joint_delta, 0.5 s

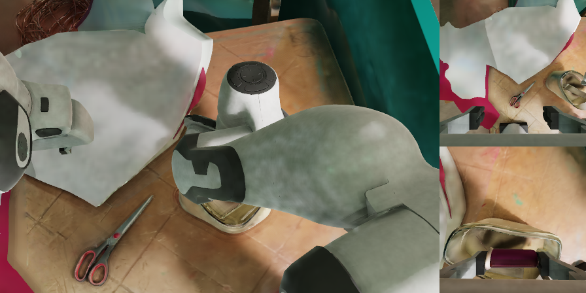R joints 13 -11 0 -168 10 150 80, 307 -125 146, -11 7 -99, -52 -85 0, 59. L joints -1 -39 -1 -159 0 120 46, 326 191 318, -1 1 -100, -3 -100 -1, 78. Camera -5 -40 1053, 37 -6 -93, -17 -99 0

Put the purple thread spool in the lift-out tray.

R508558500499528558477487
